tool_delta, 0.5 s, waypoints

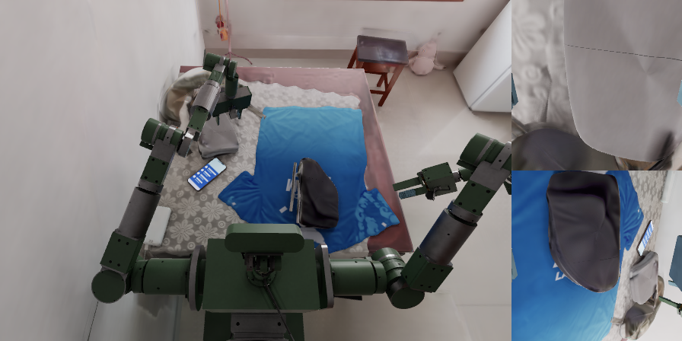R 504 840 392, -79 62 -3, -62 -79 -3, 82. L -91 906 743, -11 99 10, -91 -6 -41, 86. Camera 1073, 2 88 48, 100 -2 0

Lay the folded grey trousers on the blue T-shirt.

R501501497500500500501 L499499497500500500500
